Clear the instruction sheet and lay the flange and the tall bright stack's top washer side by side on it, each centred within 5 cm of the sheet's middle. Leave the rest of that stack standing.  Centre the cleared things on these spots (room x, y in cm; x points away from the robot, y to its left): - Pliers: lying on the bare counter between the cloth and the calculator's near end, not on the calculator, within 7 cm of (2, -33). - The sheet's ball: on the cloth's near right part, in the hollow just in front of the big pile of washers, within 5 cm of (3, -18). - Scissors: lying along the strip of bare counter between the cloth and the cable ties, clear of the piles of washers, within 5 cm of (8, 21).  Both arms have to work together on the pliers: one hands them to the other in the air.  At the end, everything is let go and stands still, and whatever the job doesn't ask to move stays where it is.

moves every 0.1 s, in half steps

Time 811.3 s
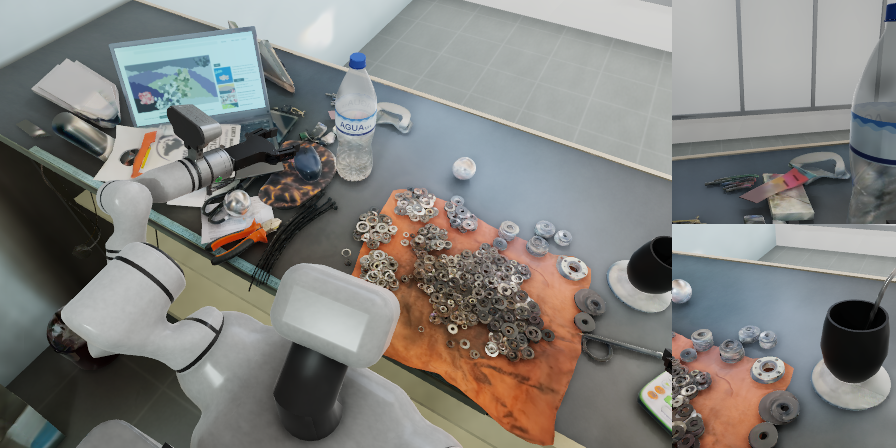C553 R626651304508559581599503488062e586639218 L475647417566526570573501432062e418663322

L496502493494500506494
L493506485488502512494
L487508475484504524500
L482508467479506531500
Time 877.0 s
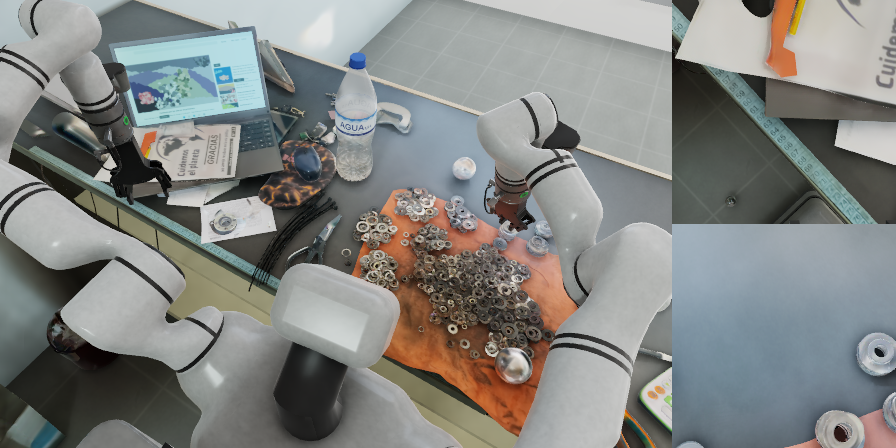C553 R585668377529593523562500422017e574602309 L410657386500600500596500527061e392586339

R511506507
R511506507
R512506509
R510506508
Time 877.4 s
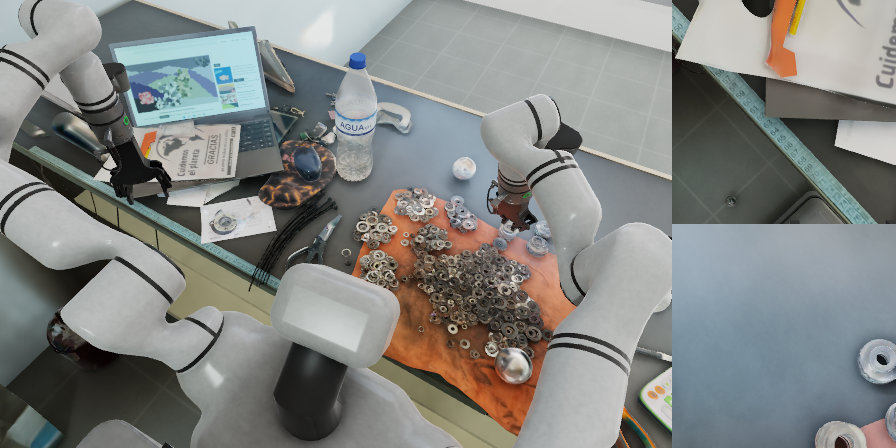C553 R587670378529593523562500421017e574602309 L410657386500600500596500527061e392586339

R510506508
R510506508
R510506508
R510504508
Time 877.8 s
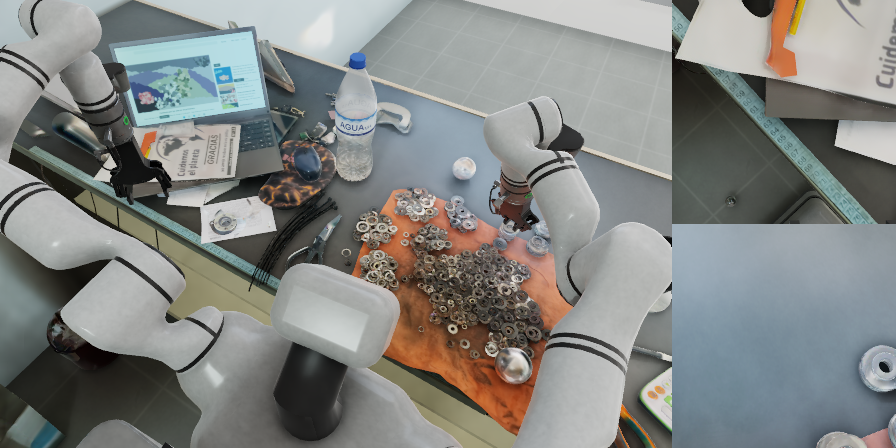C553 R588671379529593523562500421017e573603309 L410657386500600500596500527061e392586339

R510504508
R511504510
R510506508
R509506506
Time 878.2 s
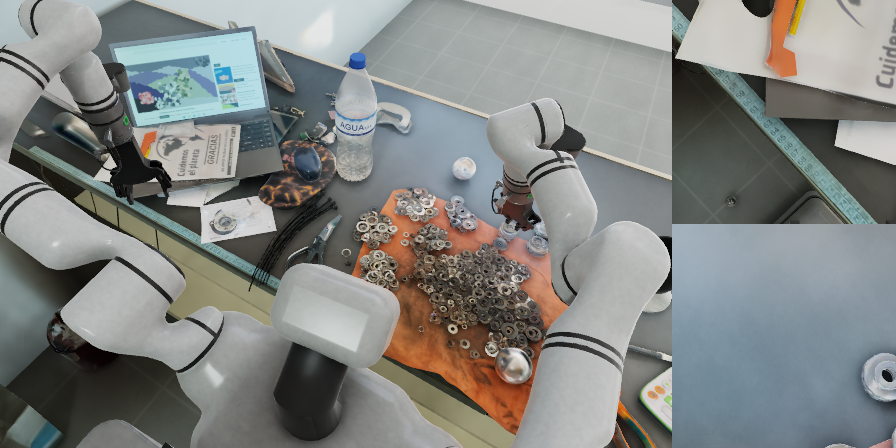C553 R590673380529593523562500421017e572603310 L410657386500600500596500528061e392586339

R506506506
R505504504
R504504502
R504504502
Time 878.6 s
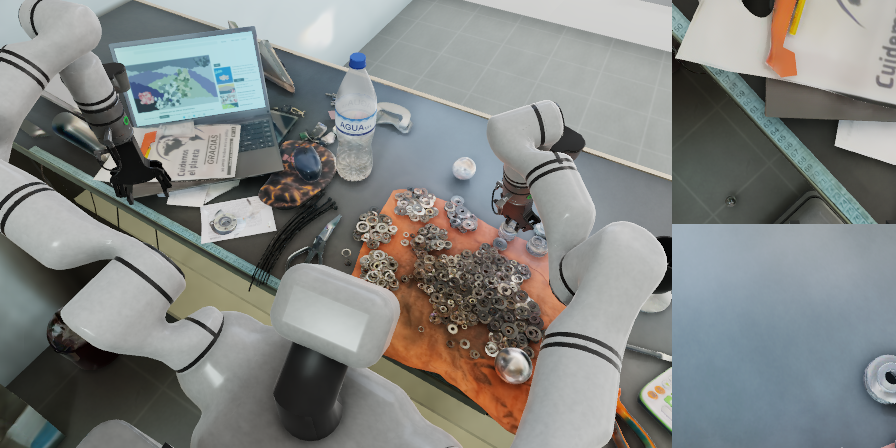C553 R590674381529593523562500421017e572604310 L410657386500600500596500528061e392586339

R504504502
R501504502
R503506501
R503506501
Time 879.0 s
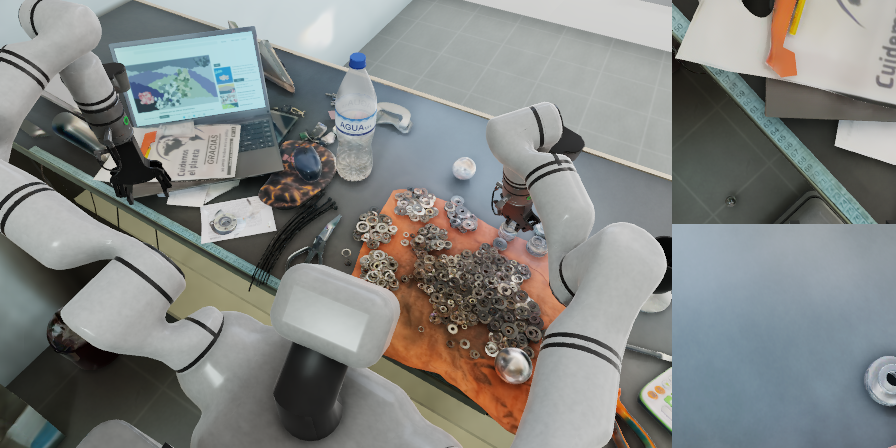C553 R591674381529593523562500421017e572604310 L410657386500600500596500528061e392586339

R500500500
R500500500
R500498500
hold
R500494500
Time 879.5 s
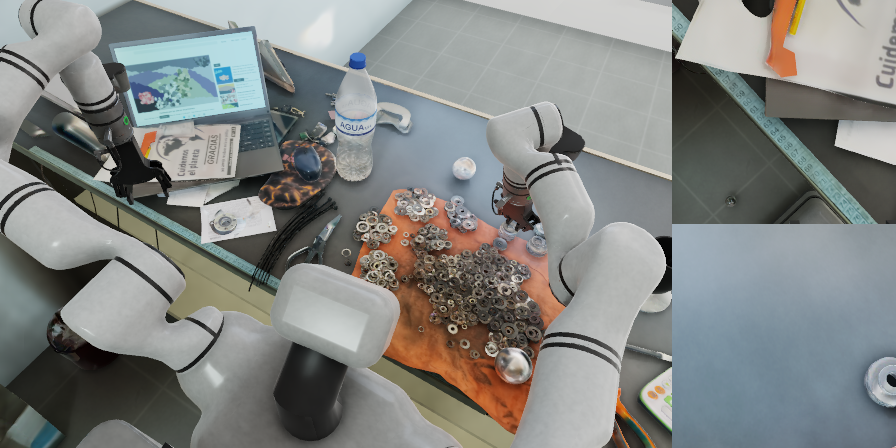C553 R591674381529593523562500421017e572604310 L410657386500600500596500528061e392586339

R500490500
R501492502502500499530
R503494501502500499530
R504496500502500499520
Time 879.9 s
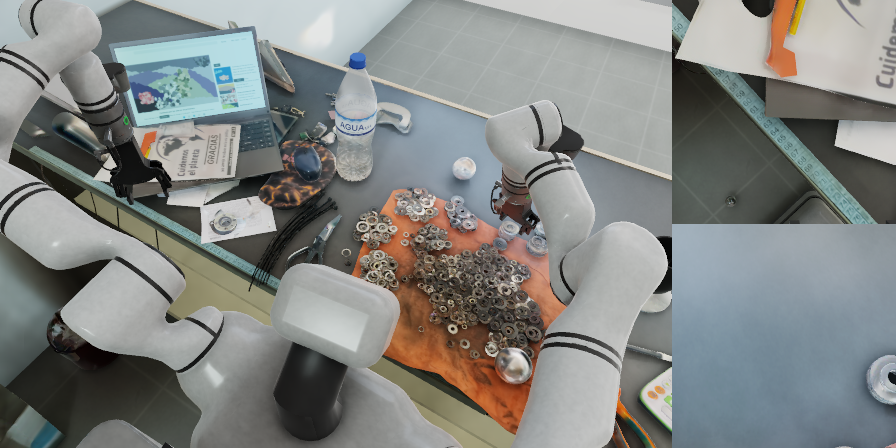C553 R590673381529593523562500422042e572604310 L410657386500600500596500528061e392586339

R506496501
R506498501
R506498501
hold
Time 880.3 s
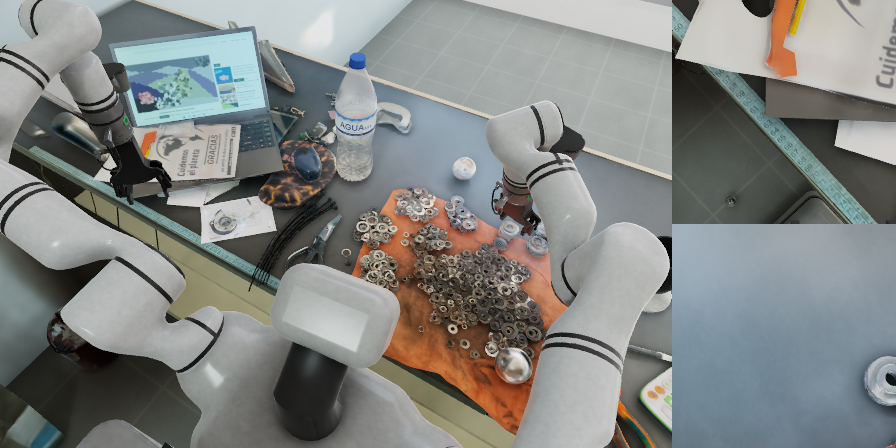C553 R590673381529593523562500422046e572604310 L410657386500600500596500528061e392586339

hold
R503502501
R503504501
R503504498
hold
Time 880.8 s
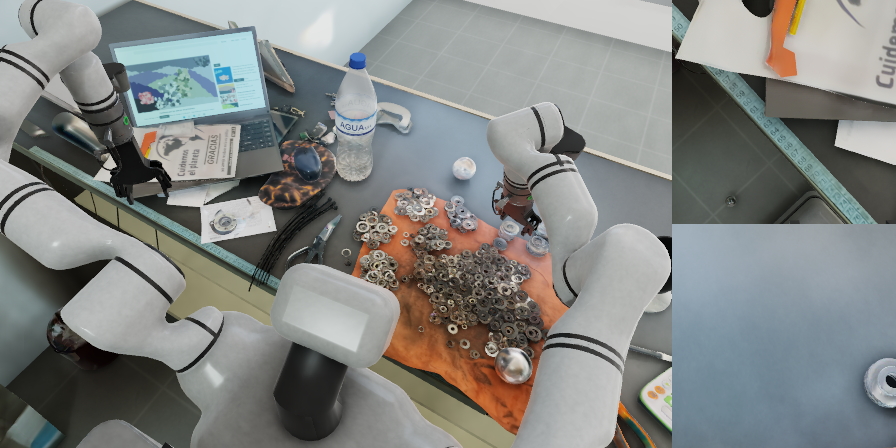C553 R591674381529593524562501422046e573604310 L410657386500600500596500528061e392586339

hold
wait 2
R500502500
R497502499
R497504499
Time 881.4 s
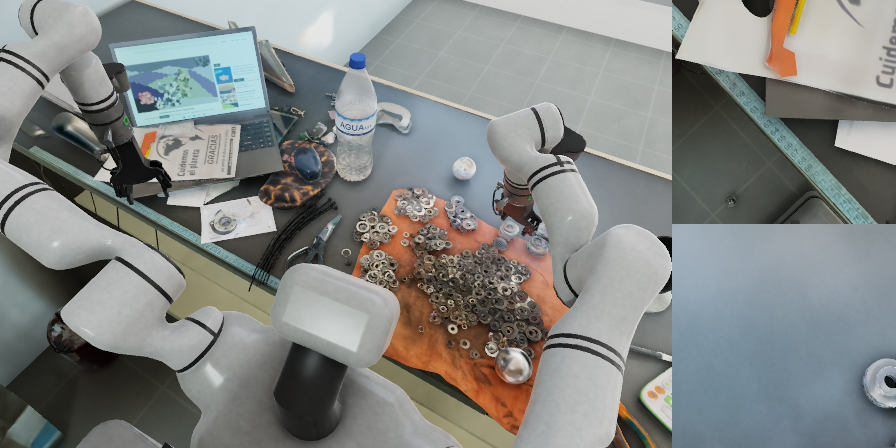C553 R591674381529593524562501421046e573604310 L410657386500600500596500528061e392586339

R496504500
R497504499
R496502500
R497502499498500501477
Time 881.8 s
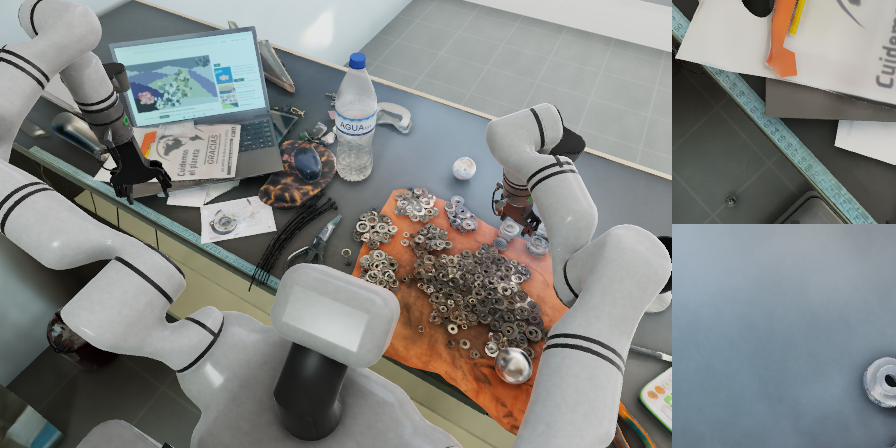C553 R591674381530593524562500421042e573605310 L410657386500600500596500528061e392586339

R497502499498500501477
R494502501500498500485
R496502500
hold
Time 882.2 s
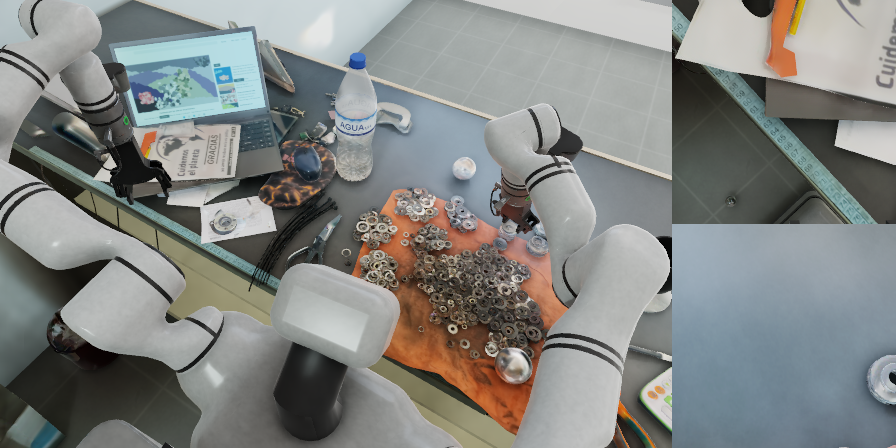C553 R590674381529593524563500422028e573605310 L410657386500600500596500528061e392586339

hold
R502492499500502500506
R500484500
R498462501
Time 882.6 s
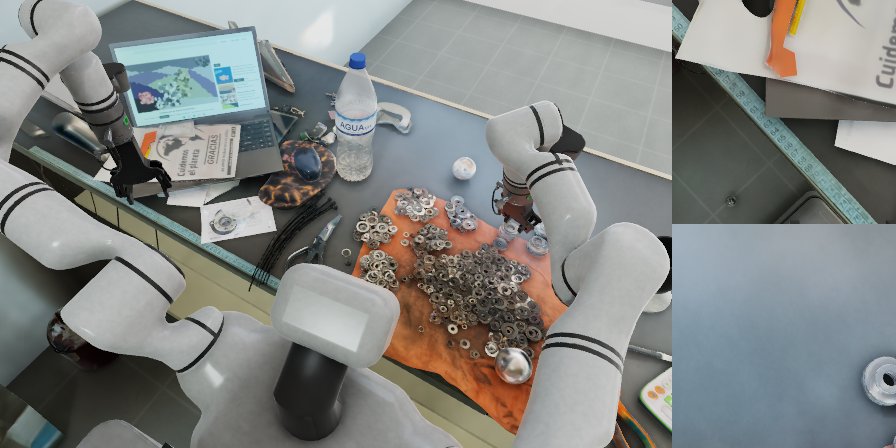C553 R591672381529593523562500421028e572603310 L410657386500600500596500528061e392586339

R499444503
R499458503
R499482503
hold
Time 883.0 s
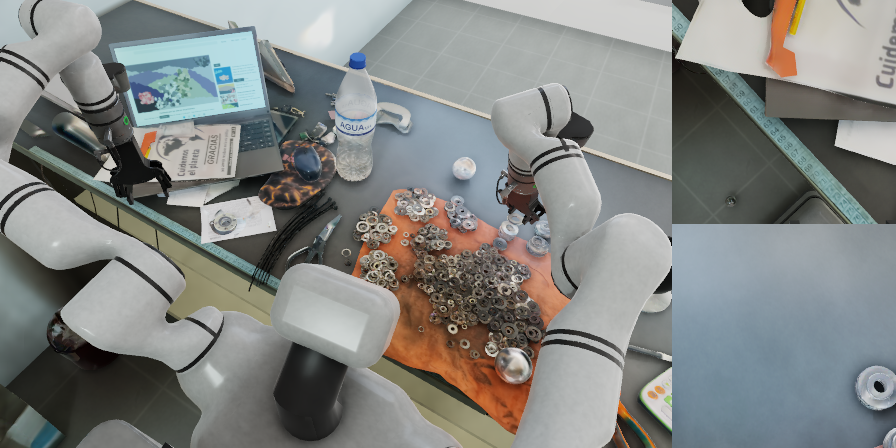C553 R591666381530593523562500421028e571600310 L410657386500600500596500528062e392586339

hold
hold
hold
R480498503502490499500
R465498505503482498500
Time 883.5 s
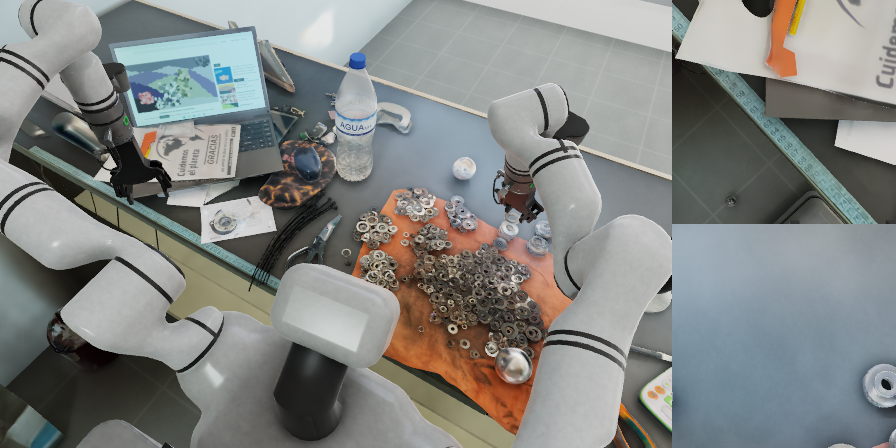C553 R588666382529592526565501424028e572600310 L410657386500600500596500528062e392586339

R448500506506474499500
R439498507508470498500
R453500503505476497500
R451500504505476497500
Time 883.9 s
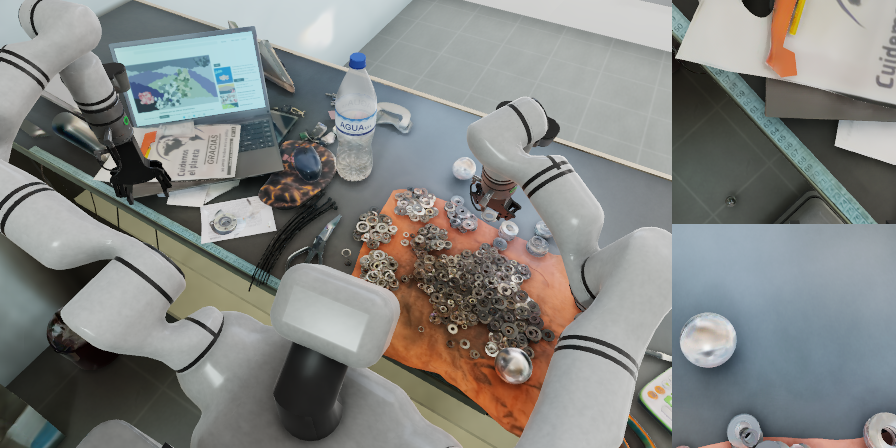C553 R577666383525590534578502438028e576602308 L410657386500600500596500528062e392586339

R440498509508472498500
R450498507506476499500
R453498508506476499500
R440498509508470498500
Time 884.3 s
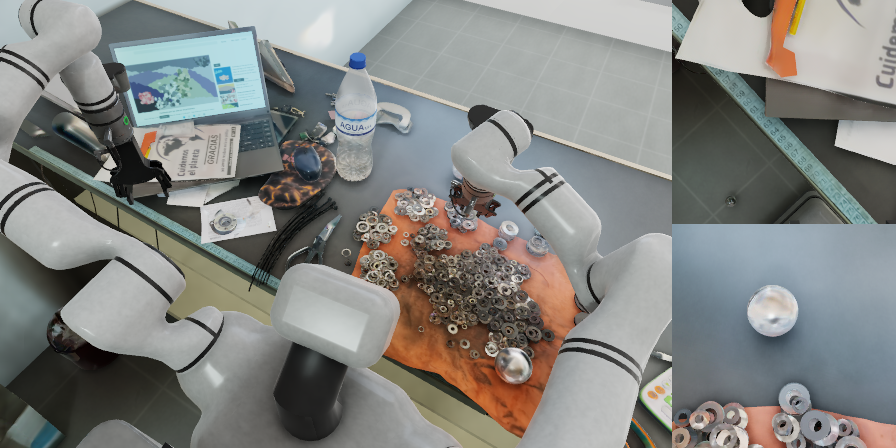C553 R565665384519588543589503454028e578604307 L410657386500600500596500528062e392586339

R449498508508476498500
R449500508506476499500
R437500508508470498500
R445502506506476499500
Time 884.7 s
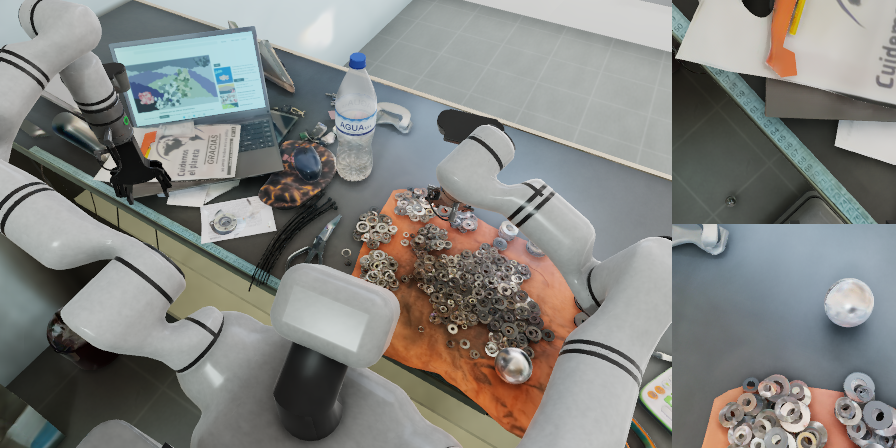C553 R554664386511586550596504471028e579605306 L410657386500600500596500528062e392586339

R448502506506476499500
R438500510507470496500
R445502506506476499500e491520505
R445500506506476499500e491522505
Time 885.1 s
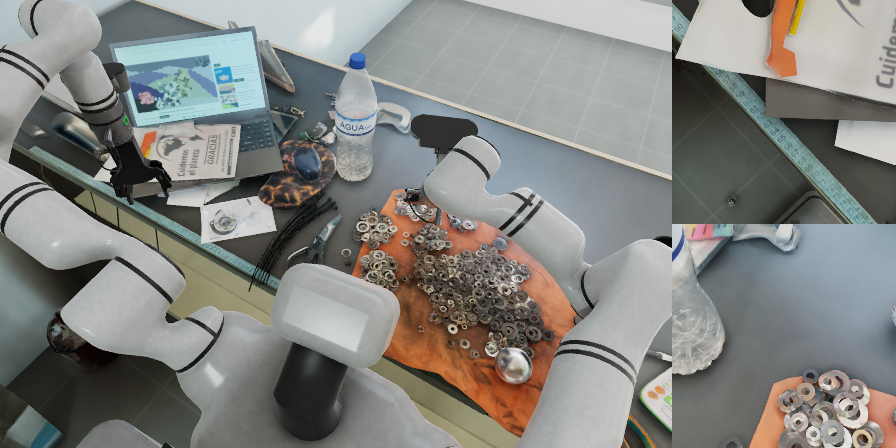C553 R543664388504583556599503489028e578607307 L410657386500600500596500528062e392586339

R436502507507470496500
R444502504506476499500
R445500506506476499500
R435500509508470498500
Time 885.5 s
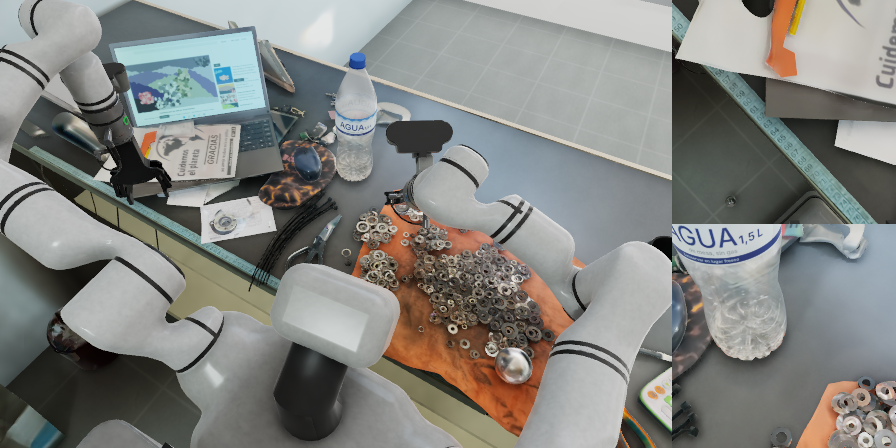C553 R532664389494580559600501508028e576609308 L410657386500600500596500528062e392586339

R443502507504478500500
R443502502503482501500
R434504503502482499500
R428504502502482499500
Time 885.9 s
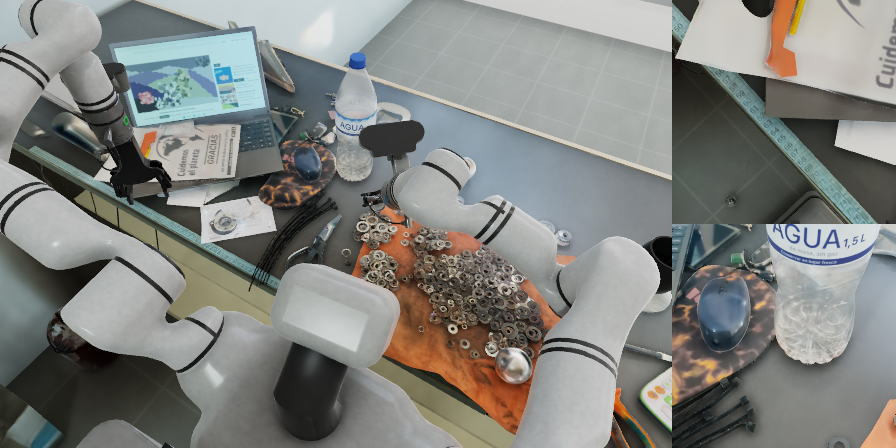C553 R520664390487579560598500522028e572610310 L410657386500600500596500528062e392586339

R427506500500484500500
R425506500500484500500
R422508499500484500500
R422508499500484500500e456512516
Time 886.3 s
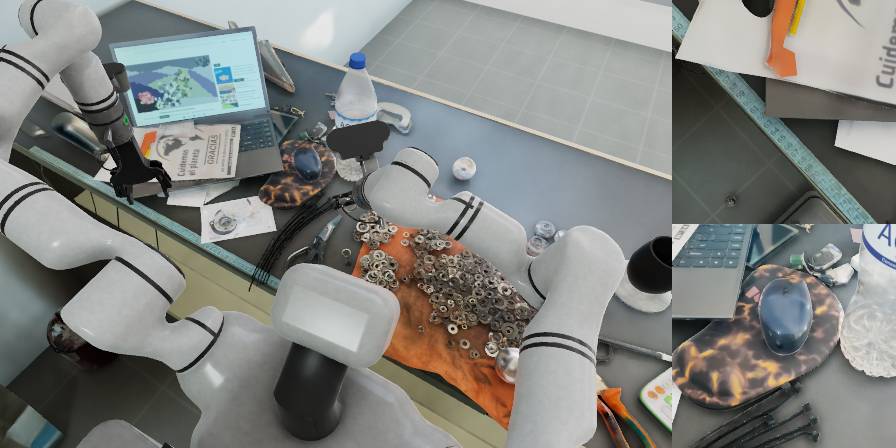C553 R507664391481579559595499531028e566610313 L410657386500600500596500528062e392586339

R422508499500484500500e455512514
R423508498498486501500
R422506499499486503500
R420506500501484502500
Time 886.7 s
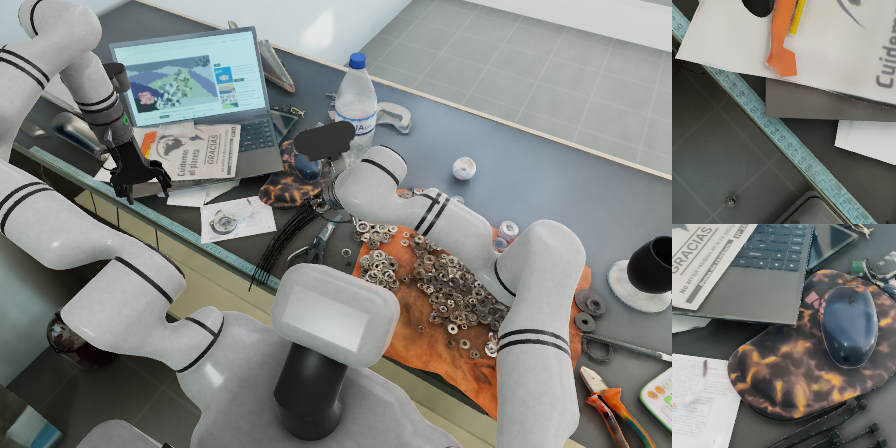C553 R491666391475579556591499542028e556611316 L410657386500600500596500528062e392586339

R422508499500484500500
R422506499498486501500
R421506497498486501500
R422506496500484500500
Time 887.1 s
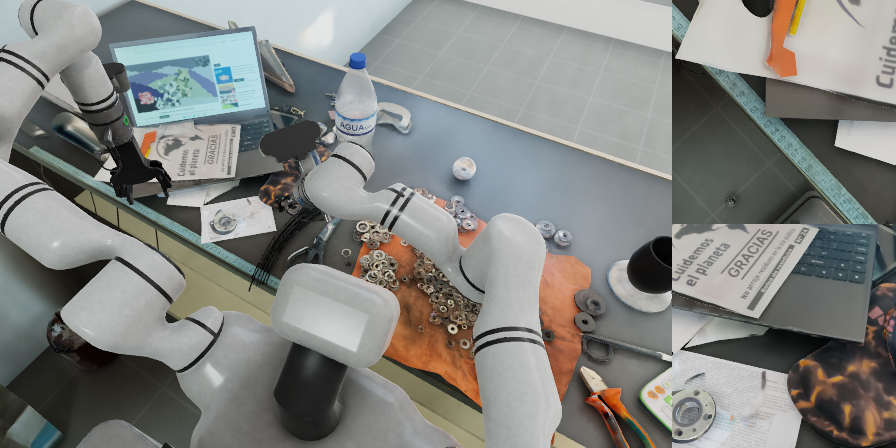C553 R476667391469579553586499551028e545611317 L410657386500600500596500528062e392586339

R422512499500482500500
R423518501498482501500
R441518499498488501500
R447528502498486501500
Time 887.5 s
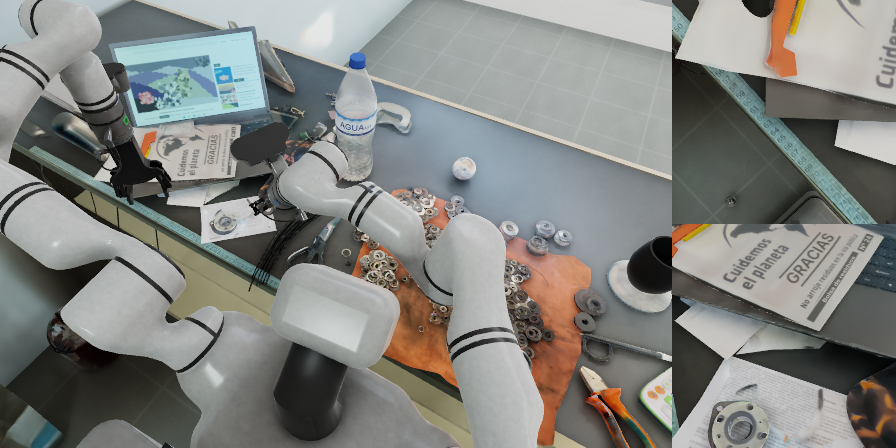C553 R463669392463579549579499561028e534611316 L410657386500600500596500528062e392586339

R447540509500480500500
R454544505498486501500
R463538501498490501500
R479524501498494501500
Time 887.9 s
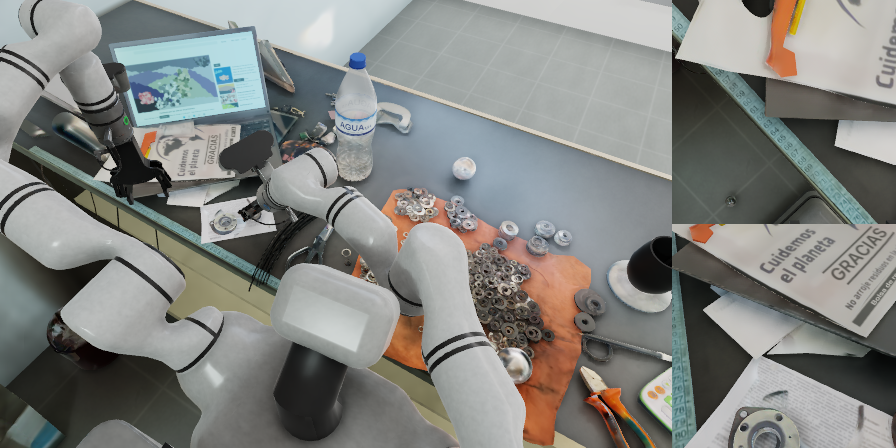C553 R456676394458579545573499568028e525612314 L410657386500600500596500528062e392586339

R492516498
R496506498500500500514e506498501
R499504498500500500514
R500498500501500502510
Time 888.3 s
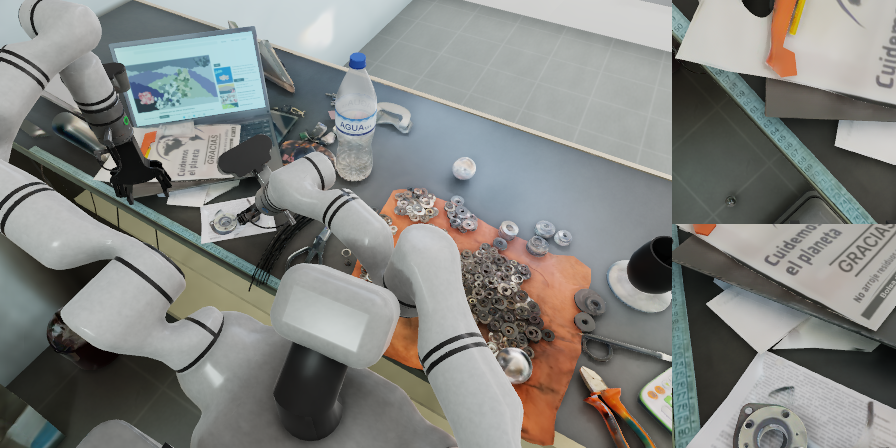C553 R455678393458579544573500569040e524612314 L410657386500600500596500528062e392586339

hold
hold
R502498503
hold
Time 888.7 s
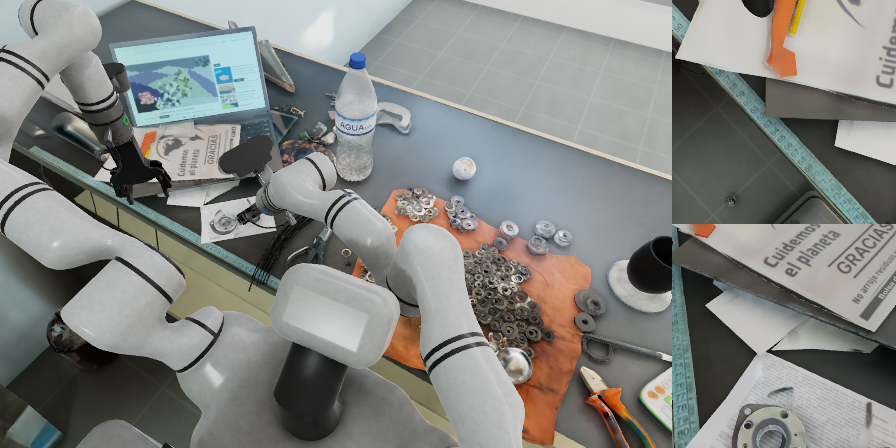C553 R455678393458579545573500569040e525612314 L410657386500600500596500528062e392586339

R502488499
R506480494
R520466487
R530458484
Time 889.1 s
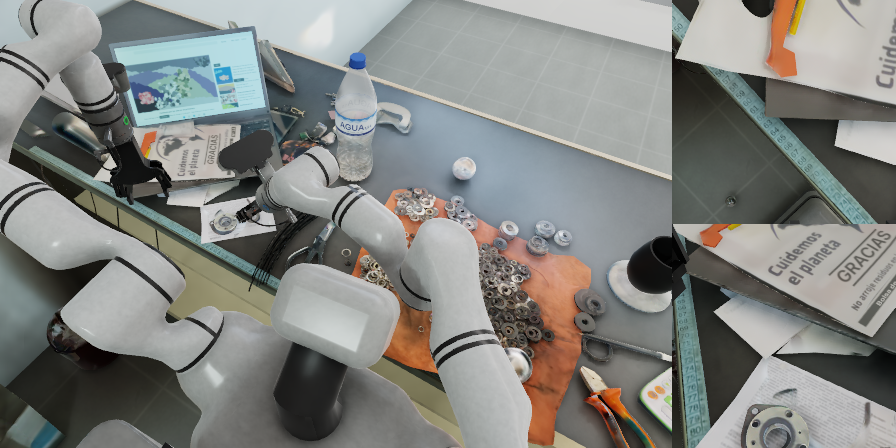C553 R456674391457579545573501569040e528611315 L410657386500600500596500528062e392586339

R546452476502500499521
R560454468502500499521
R568456465501500497514e589474504
R569456467e582472496
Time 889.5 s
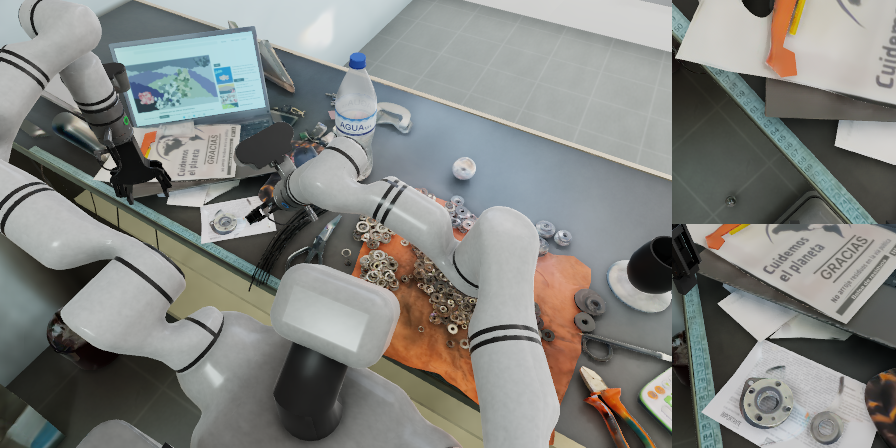C553 R467663384458579545573500569061e545607317 L410657386500600500596500528062e392586339

R553462472
R544472480
R523488488
R510498496
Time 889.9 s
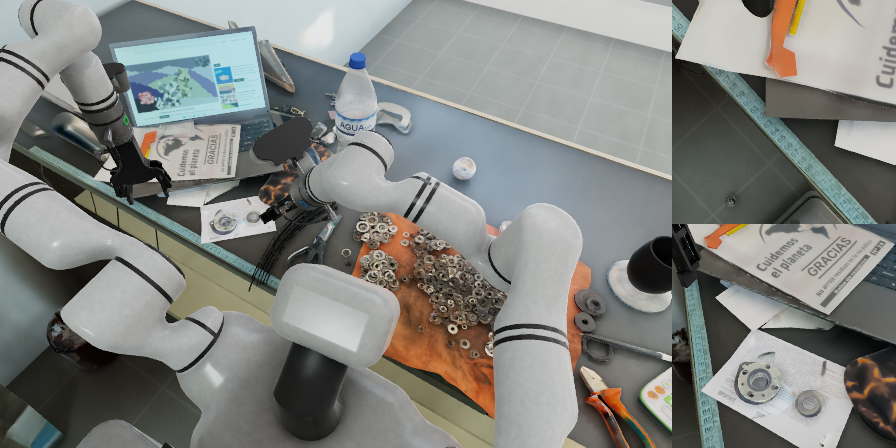C553 R473659380458579545573499569061e553604316 L410657386500600500596500528062e392586339

hold
hold
hold
hold
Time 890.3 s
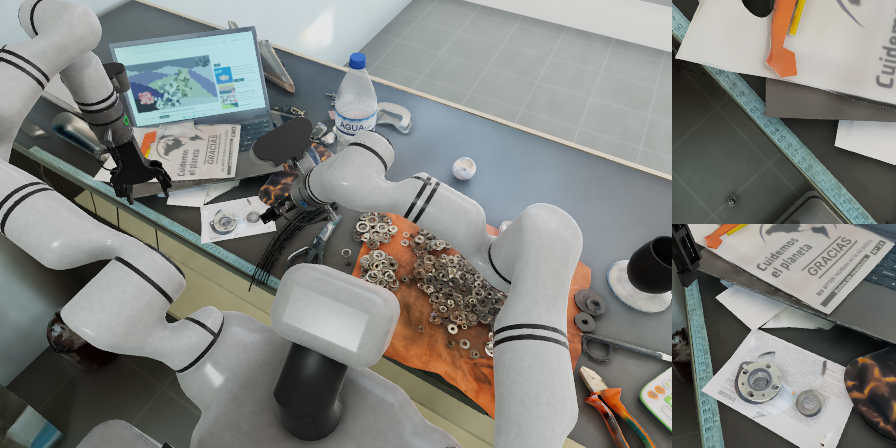C553 R473659380458579545573500569061e553604316 L410657386500600500596500528062e392586339

hold
hold
hold
hold
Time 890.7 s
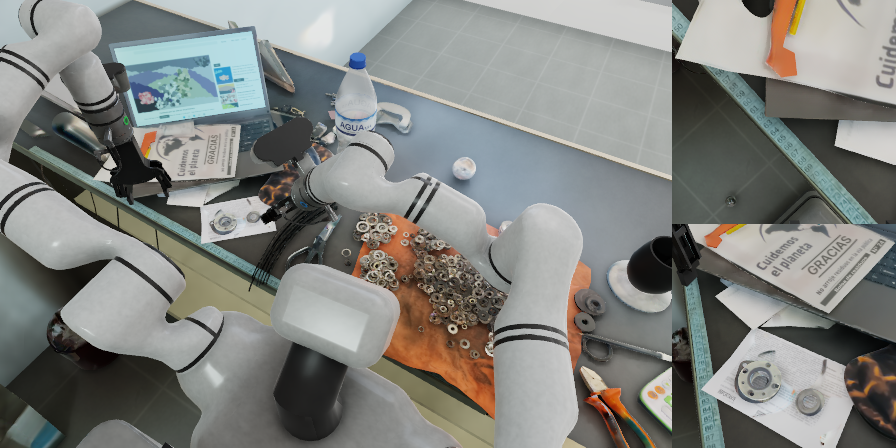C553 R473659380458579545573500569061e553604316 L410657386500600500596500528062e392586339

hold
hold
hold
hold
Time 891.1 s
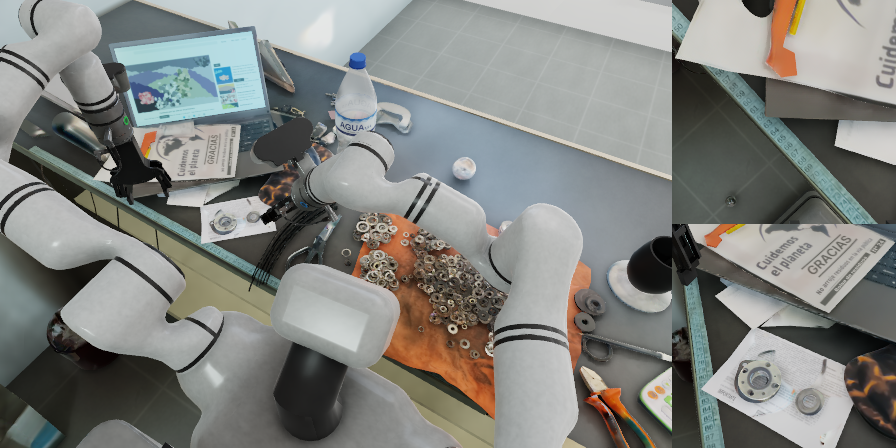C553 R473659380458579545573500569061e553604316 L410657386500600500596500528062e392586339

done
